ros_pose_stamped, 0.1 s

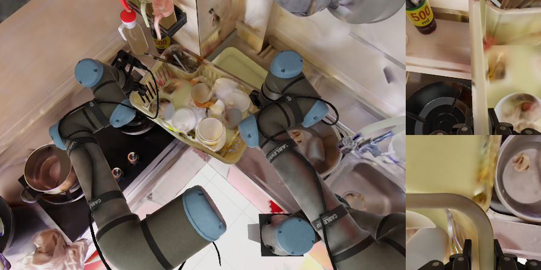R 414 -151 278, -1 0 -100, -55 -83 1, 24. L 525 296 278, 34 -23 -91, -55 -83 0, 18. Camera 32 32 1218, 30 4 -95, 0 -100 -4
right_pose: {position: {x: 0.4140, y: -0.1508, z: 0.2782}, orientation: {x: 0.957, y: -0.290, z: -0.004, w: 0.003}}
right_gripper: {position: 0.0241}
left_pose: {position: {x: 0.5253, y: 0.2964, z: 0.2777}, orientation: {x: 0.936, y: -0.281, z: 0.202, w: 0.061}}
left_gripper: {position: 0.0181}

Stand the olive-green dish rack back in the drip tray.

right_pose: {position: {x: 0.4150, y: -0.1631, z: 0.2763}, orientation: {x: 0.955, y: -0.297, z: -0.002, w: 0.001}}
right_gripper: {position: 0.0000}
left_pose: {position: {x: 0.5324, y: 0.2811, z: 0.2769}, orientation: {x: 0.933, y: -0.288, z: 0.206, w: 0.061}}
left_gripper: {position: 0.0005}
